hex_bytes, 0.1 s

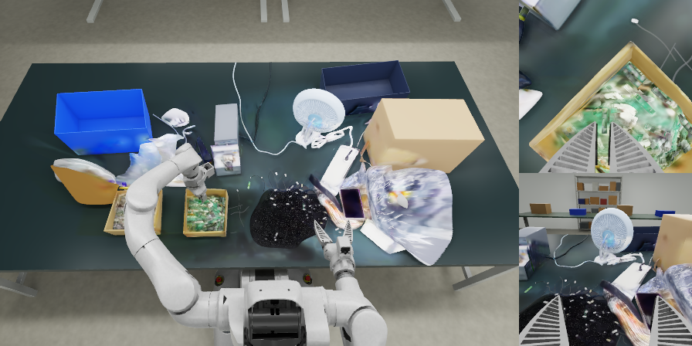R 293 1168 489, 0 35 94, 100 -3 1, 119. L -261 1323 673, 2 100 2, 71 0 -71, 16. Camera 1401, 0 85 53, 100 -1 0

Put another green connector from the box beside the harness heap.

80080080080080080002E7FE7FD7FC800800800D9A
